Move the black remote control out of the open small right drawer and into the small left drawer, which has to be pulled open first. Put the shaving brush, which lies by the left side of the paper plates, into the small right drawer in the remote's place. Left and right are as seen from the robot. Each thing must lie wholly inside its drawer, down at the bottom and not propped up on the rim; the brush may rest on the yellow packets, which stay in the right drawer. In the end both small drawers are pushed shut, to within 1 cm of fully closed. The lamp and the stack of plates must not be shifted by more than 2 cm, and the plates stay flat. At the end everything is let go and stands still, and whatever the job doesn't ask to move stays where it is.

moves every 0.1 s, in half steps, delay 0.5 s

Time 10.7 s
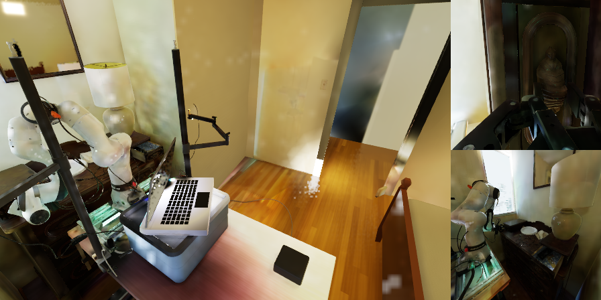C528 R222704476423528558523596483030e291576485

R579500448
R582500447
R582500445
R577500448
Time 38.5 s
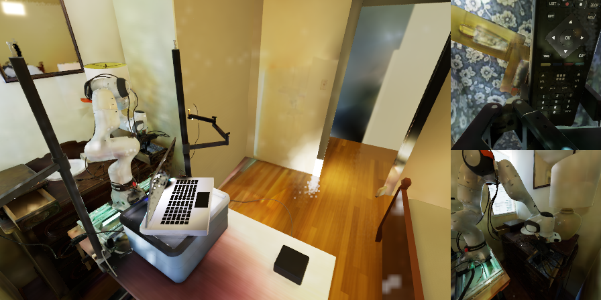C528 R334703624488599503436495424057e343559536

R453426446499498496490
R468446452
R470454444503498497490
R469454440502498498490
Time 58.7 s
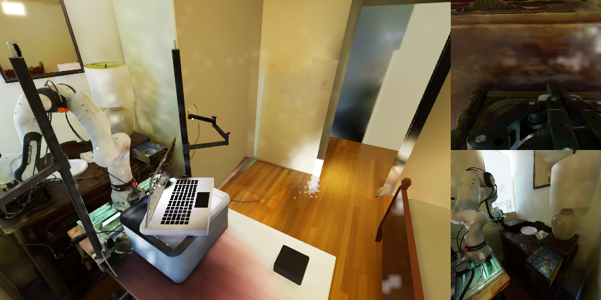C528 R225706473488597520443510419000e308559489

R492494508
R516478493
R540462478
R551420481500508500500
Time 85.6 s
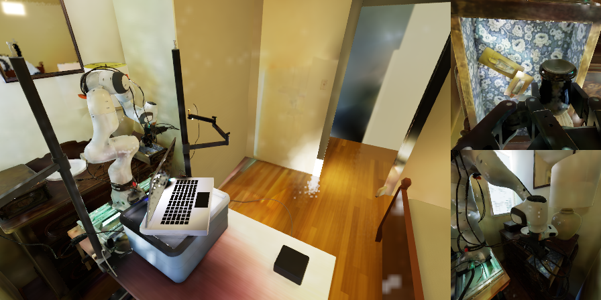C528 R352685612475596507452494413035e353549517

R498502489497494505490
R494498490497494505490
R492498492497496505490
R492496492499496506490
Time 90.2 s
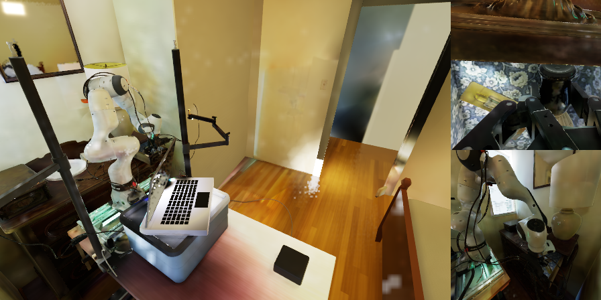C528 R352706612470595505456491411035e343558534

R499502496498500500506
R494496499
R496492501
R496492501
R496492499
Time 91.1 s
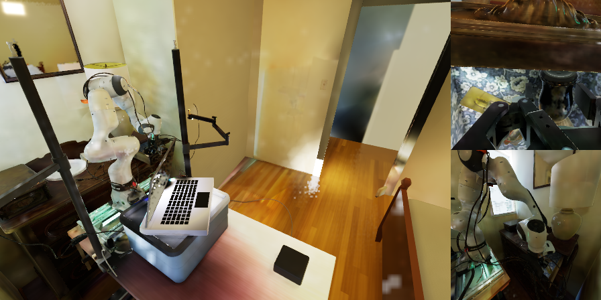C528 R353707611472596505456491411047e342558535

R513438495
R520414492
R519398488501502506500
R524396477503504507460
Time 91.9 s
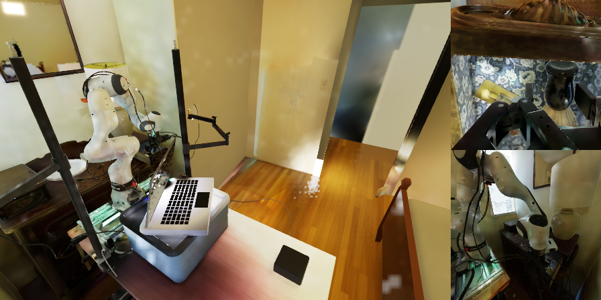C528 R356699614475597505455493411047e346555530

R552500459506514493486
R555510455503510495500
R560514454505508495500
R568518454505506495500
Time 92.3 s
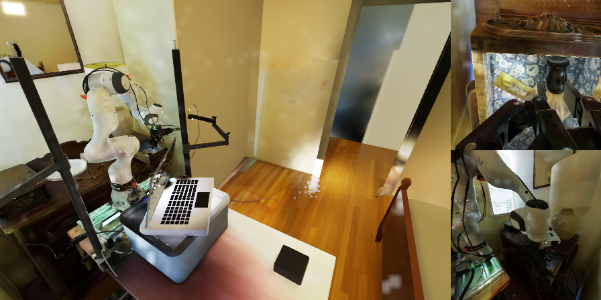C528 R364687612477597507452494413014e354550520

R569532450505504497500
R567544450
R550540460
R537560473
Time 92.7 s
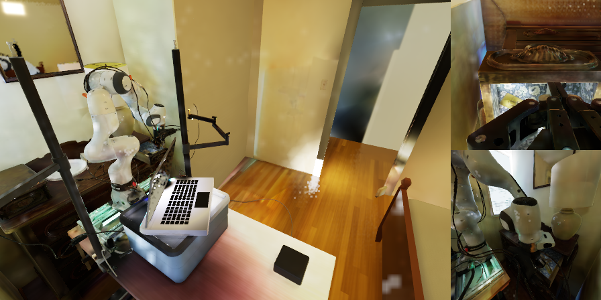C528 R372687607481598509447498416000e358548515

R524578485
R514594493
R511604498497496493500
R502582511497496493500
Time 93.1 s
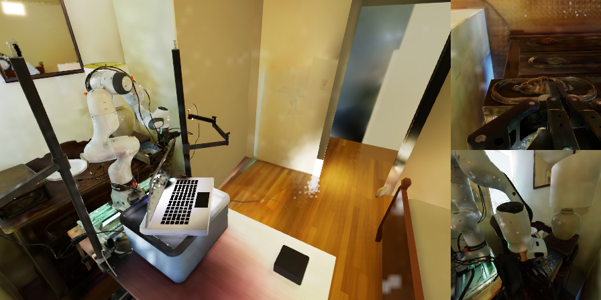C528 R383691600482598511444499417000e359548516

R495554523497496493500
R477528536
R463510545
R447502552
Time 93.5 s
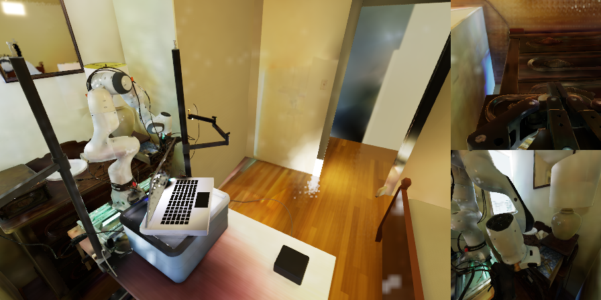C528 R383701597480597513443499418000e355551523

R437500553
R428502557
R420502564
R435504553
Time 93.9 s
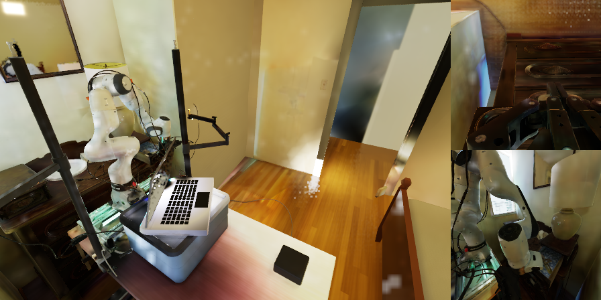C528 R379707600482598510446498416000e350555531

R434506555
R434506555
R441506550
R436506555
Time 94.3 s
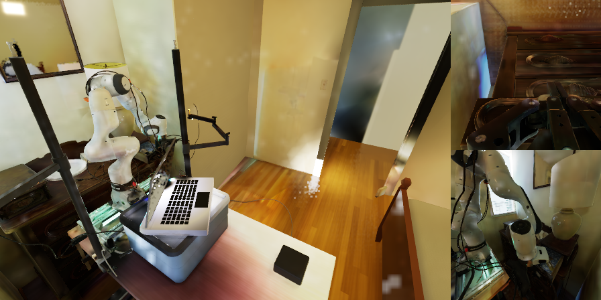C528 R370706607482598510445498416000e347556532

R429506558
R437506553
R432508556
R429508560
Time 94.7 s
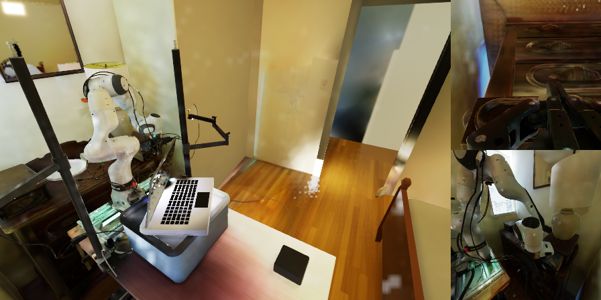C528 R359705613482598511445499417000e343557533

R443508551
R444508549
R449510546
R456510541
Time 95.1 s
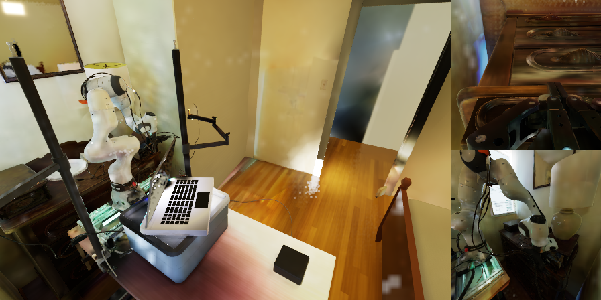C528 R350705619482598511445499417000e339559535

R459510538
R464510533
R467510529
R472510522
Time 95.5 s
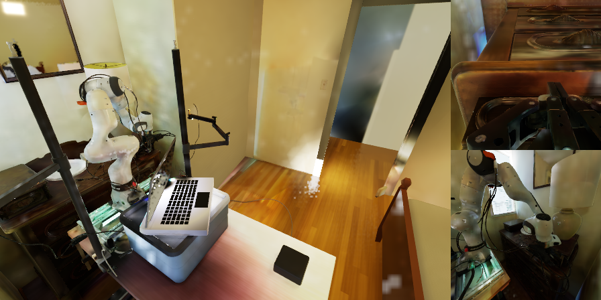C528 R341705625483598512445500417000e336561537

R475510521
R475510519
R476510517
R476510517
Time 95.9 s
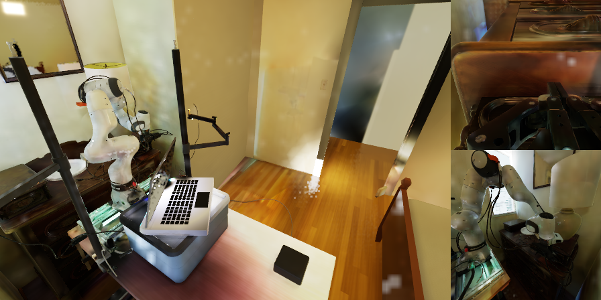C528 R336705629483598512445501417000e333562538

R476510517
R480510514
R485510511
R488510509
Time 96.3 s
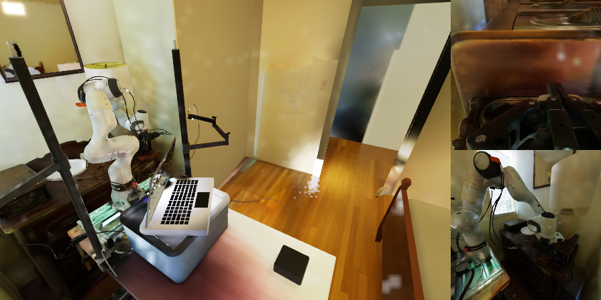C528 R333705631483598512445501417000e332563538

R490510508
R490510508
R490508508
R490506508
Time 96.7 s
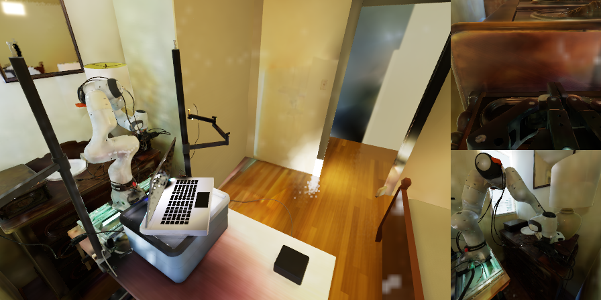C528 R332705633483598512445501417000e331564539

R490504508
R490502506
R488500506
R488498506
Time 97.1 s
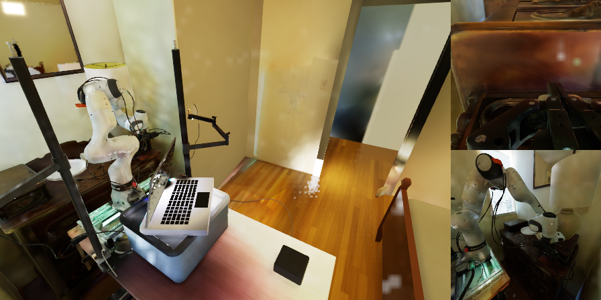C528 R332705633484598512445501417000e331564539

R488496506
R512482491
R534468475
R537466473
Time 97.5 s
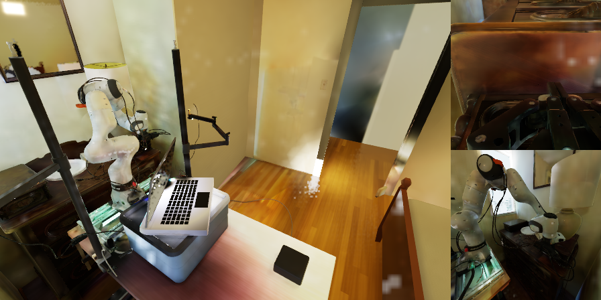C528 R332706633484598511445500417000e331565540

R547432457500500500540
R555404439498500500540
R553374422496500499540
R545356412496500499540
R525392417495500503540
R511436427496502507540
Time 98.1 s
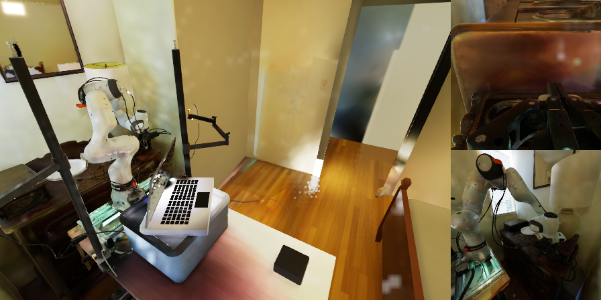C528 R334704634484598512445501417003e333563538

R504480437496500507540
R508506448495500503534
R510514455496500499525
R511514461496500499516
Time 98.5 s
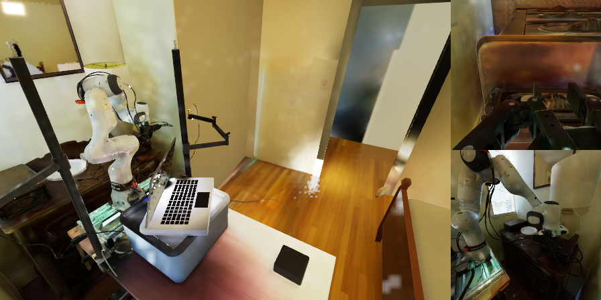C528 R341685631488599511445503417041e340555529

R509508469498500500506
R506500483
R504494493
R502492500
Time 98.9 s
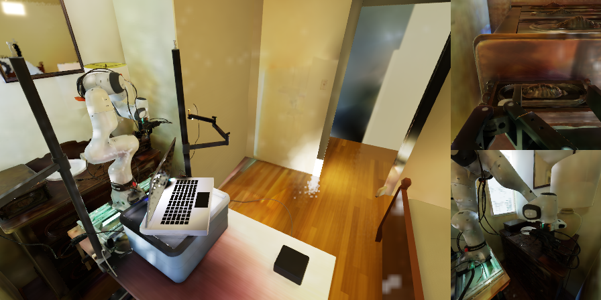C528 R340682626486598510445501417078e345551522

R501496504
R501500506
R501504504
R499504504
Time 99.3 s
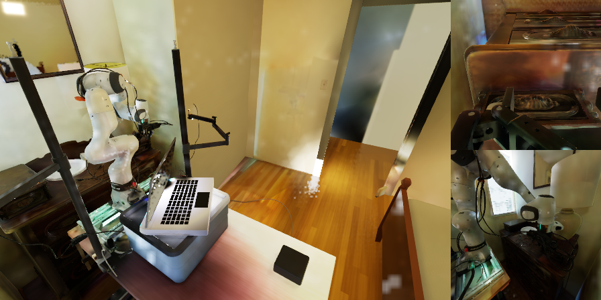C528 R341683622486599508445499417085e346551521

R499504504
R501504504
R501504504
R502504502
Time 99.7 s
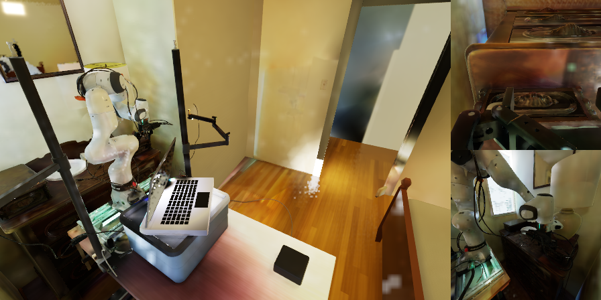C528 R341682622485598509445500417085e347550520

R502504502
R502504502
R502504502
R501502504
hold
R499498504
R499498504
R499498504
hold
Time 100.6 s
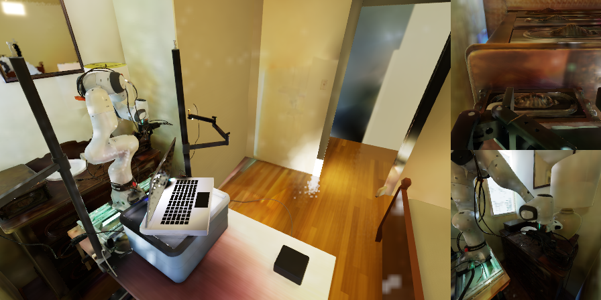C528 R341683622486599509444500417085e346550520

hold
hold
hold
hold
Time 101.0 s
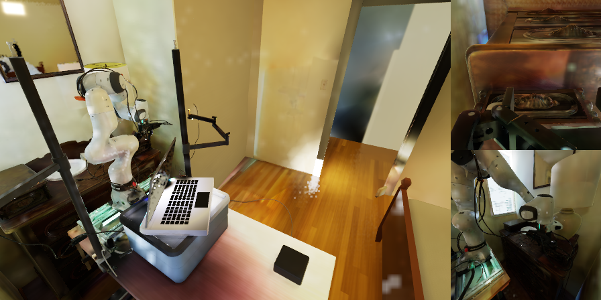C528 R341683622486599509445500417085e346550521

hold
hold
hold
hold
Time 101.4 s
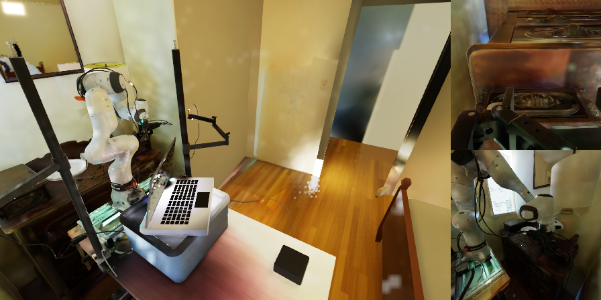C528 R341683623486599510445500417085e346550521

hold
hold
hold
hold
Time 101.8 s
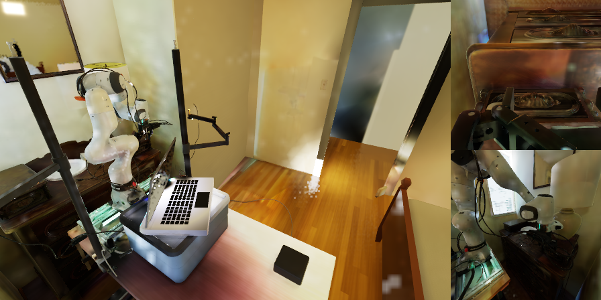C528 R341683623486599510445500417085e346550521

done
